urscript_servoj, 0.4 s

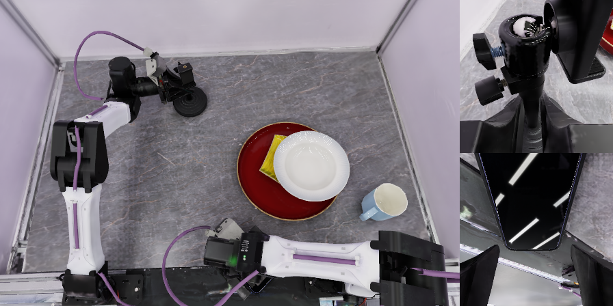R joints 77 90 52 -52 1 36, 25 -87 38, 0 0 -100, 67 -75 0, 85. L joints -5 146 102 33 73 10, 560 90 86, 20 -98 -5, -98 -20 1, 15. Camera 11 -26 848, 39 0 -92, -3 -100 -1
servoj([1.3478, 1.5662, 0.9018, -0.9141, 0.0159, 0.6324]) # right
rq_move(2) # right
servoj([-0.0957, 2.5415, 1.7855, 0.5768, 1.2723, 0.1763]) # left
rq_move(209) # left

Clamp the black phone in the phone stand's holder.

servoj([1.3523, 1.5953, 0.8979, -0.8901, 0.0167, 0.6495]) # right
rq_move(0) # right
rq_move(255) # left
